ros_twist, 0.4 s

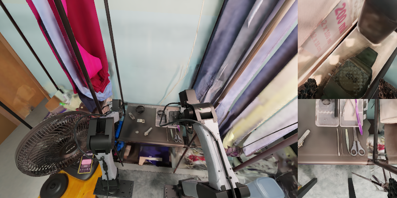R 275 -139 302, 46 -1 -89, -1 -100 1, 94. L 458 309 66, 57 39 -72, 57 -82 1, 66. Camera -108 18 843, 70 3 -72, 8 -100 4

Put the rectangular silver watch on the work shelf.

right_twist: {linear: {x: 0.000, y: 0.000, z: 0.000}, angular: {x: 0.00, y: 0.00, z: 0.00}}
right_gripper: {position: 0.094}
left_twist: {linear: {x: -0.003, y: 0.001, z: 0.001}, angular: {x: 0.00, y: 0.00, z: 0.01}}
left_gripper: {position: 0.068}
